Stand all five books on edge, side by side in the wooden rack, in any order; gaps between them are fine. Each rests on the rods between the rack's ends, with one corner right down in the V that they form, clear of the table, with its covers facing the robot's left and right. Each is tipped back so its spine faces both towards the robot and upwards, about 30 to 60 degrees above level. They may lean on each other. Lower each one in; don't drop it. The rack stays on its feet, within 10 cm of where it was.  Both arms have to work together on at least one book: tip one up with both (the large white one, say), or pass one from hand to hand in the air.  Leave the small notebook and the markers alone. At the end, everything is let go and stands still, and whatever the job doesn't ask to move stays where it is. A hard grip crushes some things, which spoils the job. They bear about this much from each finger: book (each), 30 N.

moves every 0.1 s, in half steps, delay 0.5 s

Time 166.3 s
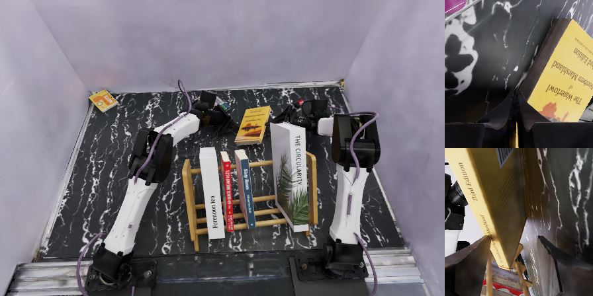C556 R542695404411531533525595479049 L515704413565563543555423532000

R452496509510494470491 L513516470491508502500
R449496508512494476491 L513516470491508502500
R446492508512494483482 L513516470491508502500
R443486510515492486482 L514516469491508502500
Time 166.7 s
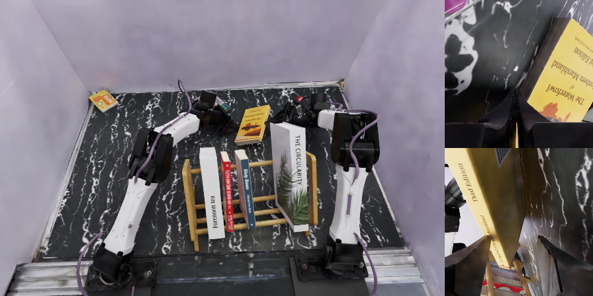C556 R542694405413540529534591478049 L515704413565563543555423532000

R441482512517492490482 L516516468491510502500
R440474513518490494482 L518516467491510502500
R438462514521488502485 L519516466491510502500
R438454514520488507488 L521516464488510501500
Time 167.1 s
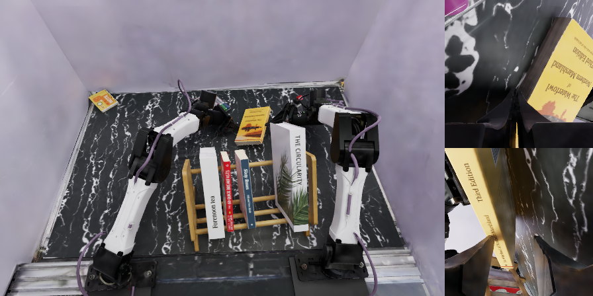C556 R543696404417548528542587475038 L515704414564563543555423532000

R439444516521488512492 L521516464488510501500
R443432518522488516500 L521516464490510500500
R447434520522488516500 L522516463490512500500
R447434520522488516500 L522516463490512500500
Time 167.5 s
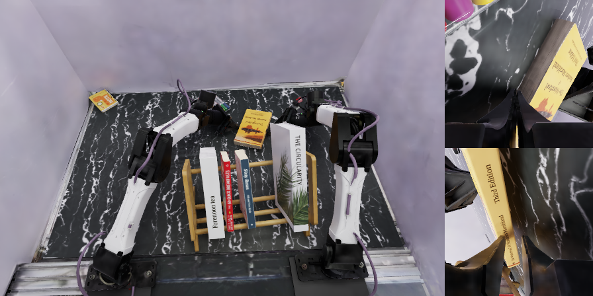C556 R543701404423558528551581472008 L514704414564564544555423532000

R447434520522488516500 L521516462488512501500
R458414517522488516500 L522516463490512500500
R466394515522488516500 L521516464490512500500
R477366512522488516500 L521514464490512500500
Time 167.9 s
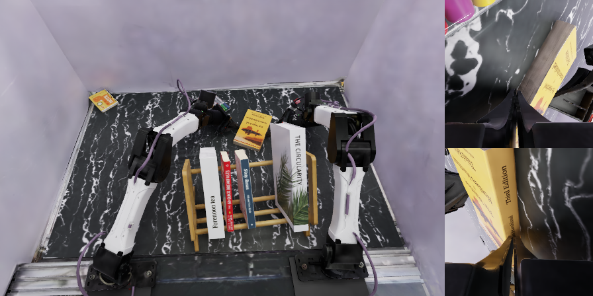C556 R543703403424559527553580472000 L514704414564564544555423532000

R487336512523488518500 L522516463490512500500
R488340517526490518500 L522514463490512500500
R488348521529492518500 L524514465490512500500
R490364523532494519500 L521516464490510500500
R492380523530494520500 L519514466490510500500
R495386526530494520500 L519514466490510500500
R495388526530494520500 L519516466490510500500
